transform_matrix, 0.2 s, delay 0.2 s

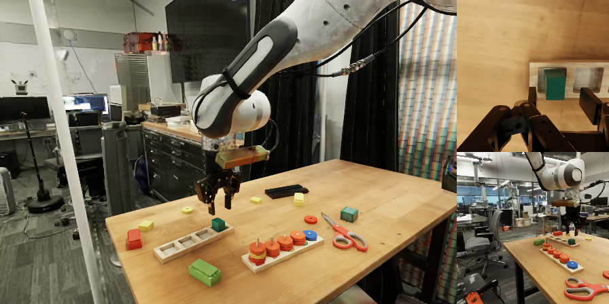R 594 3 72, 0 0 -100, 10 100 0, 46. Camera 116 434 379, 70 -68 -23, -70 -71 -3
matrix: -0.995 0.099 -0.001 0.594 0.099 0.995 0.002 0.003 0.001 0.001 -1.000 0.072; gripper: 0.046

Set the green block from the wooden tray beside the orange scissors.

matrix: -0.996 0.092 0.000 0.598 0.092 0.996 0.003 0.006 0.000 0.003 -1.000 0.043; gripper: 0.047
